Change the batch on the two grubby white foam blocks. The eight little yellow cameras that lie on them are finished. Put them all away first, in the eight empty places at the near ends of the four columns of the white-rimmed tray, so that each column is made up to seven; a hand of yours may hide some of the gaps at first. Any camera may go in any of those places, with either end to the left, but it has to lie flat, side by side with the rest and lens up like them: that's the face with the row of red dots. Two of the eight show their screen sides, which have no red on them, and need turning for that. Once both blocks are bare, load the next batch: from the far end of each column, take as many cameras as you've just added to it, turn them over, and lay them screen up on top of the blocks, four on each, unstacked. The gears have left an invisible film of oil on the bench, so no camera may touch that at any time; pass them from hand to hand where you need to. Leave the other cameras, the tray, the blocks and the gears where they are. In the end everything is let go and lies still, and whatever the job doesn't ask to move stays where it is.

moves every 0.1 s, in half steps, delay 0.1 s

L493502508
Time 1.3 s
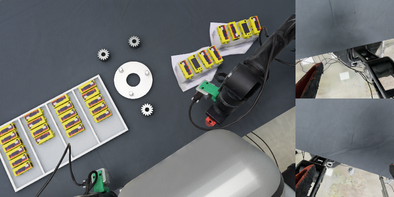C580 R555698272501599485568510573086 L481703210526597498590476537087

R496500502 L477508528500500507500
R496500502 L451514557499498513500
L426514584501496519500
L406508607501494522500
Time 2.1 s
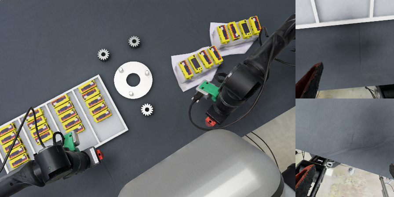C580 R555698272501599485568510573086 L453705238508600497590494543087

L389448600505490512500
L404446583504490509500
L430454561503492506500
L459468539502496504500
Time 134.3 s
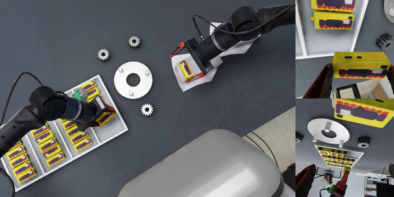C580 R525696307440575473555514417085 L469707269545589496572466561060

R513510510503506488500 L501520494498508515490
R511508509502506489500 L502518492496508514490
R510508506502506489500 L503518495497508512490
R505502503501504494500 L504510498499506509490
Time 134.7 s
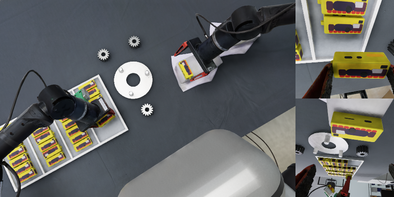C580 R529699309447581476551508414085 L467711268534594492578477558060

R502502501500502496500 L504510498499504509490
R503504502501502494500 L501510498499504509490
R504504505501502494500 L504512498499506509490
R504504505501502494500 L502512497499506509490
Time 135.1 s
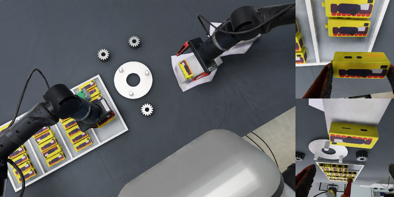C580 R530701309450584477550506414085 L467713267528596491581482556060

R504504505501504494500 L502510497499504509490
R502502504501504494500 L504508498500504507490
R502502504 L504508498500504507490
R500502504500502496500 L504508498500504504490
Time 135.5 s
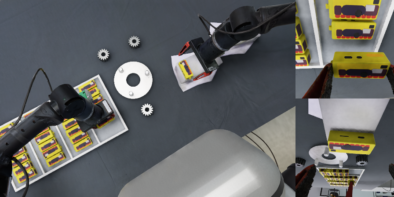C580 R532702310454586479548504412085 L466715267522597489583487555060

R502502504 L504506498500504504490
R501502503502502497500 L503506499500504504490
R501502505 L502506501500504504490
R501500503499502497500 L502504501500504504490
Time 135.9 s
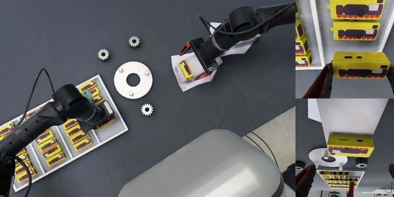C580 R533703310456587479547503412085 L466717266520597488584490553060

R501500503500502496500 L502504501500502507490
R500502504500504496500 L500506500500502507490
R500500504500504496500 L503506499500504507490
R501500505501502494500 L503506499500504507490
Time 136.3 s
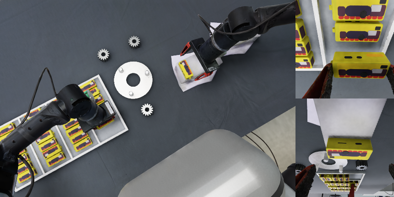C580 R533704310458588480546501411085 L465718266515598488585493552060

R501500505501502494500 L502504501500504507490
R499500506500504496500 L503504499499504506490
R499502506500504496500 L503504499499504509490
R499502506503504495500 L504504500500504507490
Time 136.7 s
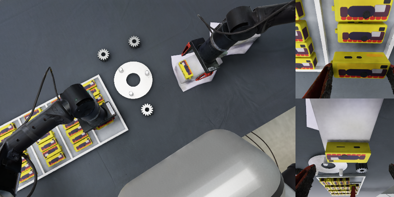C580 R534704311462590480545499411085 L465719265510599486586498551060

R497498505 L506502501
R496496502 L504500500
R497496501
R497496501
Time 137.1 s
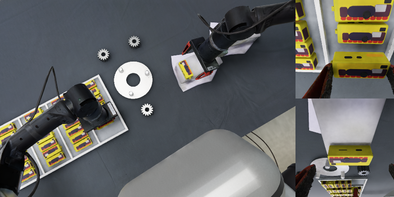C580 R534705312463591481543499410085 L465719265508599486587500550060

R497496501
hold
hold
hold
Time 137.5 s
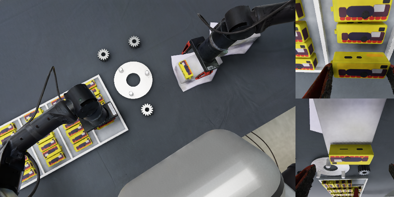C580 R534704312463591482543499410085 L465719266508599487587500550060

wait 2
R502508501 L503508499
R503516502 L506514497
R502520501 L505520496
R503522499 L504520498
R500524500 L499520502
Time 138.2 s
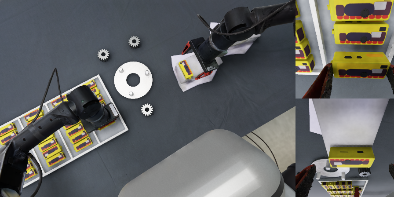C580 R534706312463591482543500410085 L466721265508599487587500549060

R500526500 L496522507
R500526500 L496522507
R500524500 L500522504
R502516501497498501487 L501514503
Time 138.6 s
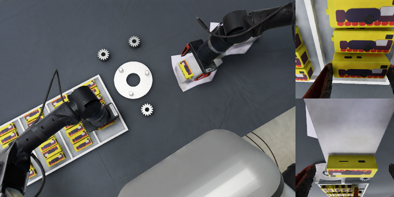C580 R534710312463591482543500410085 L465725266507599486587500549060

R502508501497498501487 L499508502
R502504501500502500492
hold
hold
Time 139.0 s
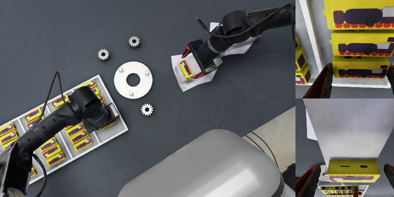C580 R534711312463591482544500410073 L465726265507599486587500549060

R501504498
hold
hold
hold
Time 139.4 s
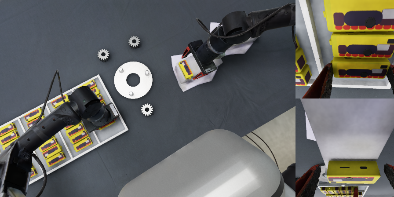C580 R534711312463591482544500410073 L465726266508599486587500549060

hold
R500502500 L500502500
R500506500 L500506500
R500504500500500500473 L500504500500500500514
R500502500500500500473 L501502498500500500514
R499502502500500500484 L503500499500502500510
R499502502500500500488
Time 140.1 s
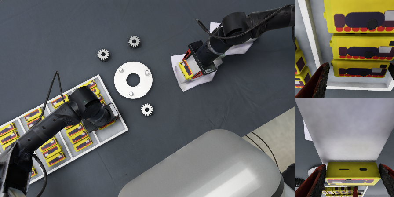C580 R534712312463591482544500410060 L465727266508599486587500550072

R499500502500500500488
R499502502500500500488
hold
R499488502 L500492500
R502476501 L500482500
R502462501 L499472502
R500448500 L498464499
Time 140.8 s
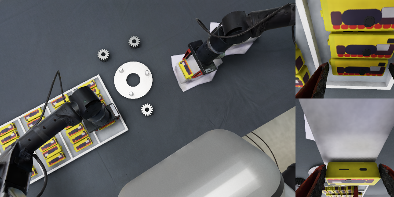C580 R534711312463591481544499410060 L466726265508599486587500549072

R489452503 L493456512498488499500
R476458505501498498490 L491454523498476496500
R458458505499496497490 L487442539498466496515
R437452505499496497490 L485432549498460496515
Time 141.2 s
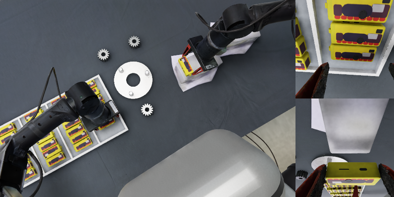C580 R532703312464591481544499410060 L467720267512598484582499558075

R430448508502496497490 L485426558499460495509
R429448507502494497490 L489424558499460495500
R429450507 L489424558499460495500
R430450508501496498490 L490424557499460495500
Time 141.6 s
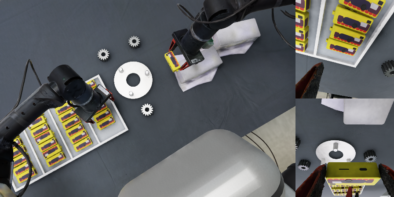C580 R520695314467592480546497411060 L465708276521597486562498579086

R433450505500496496490 L490424557499460495500
R431448507500496496490 L493424556499460495500
R430448506500496496490 L493424556499460495500
R431450507 L493424556499460495500
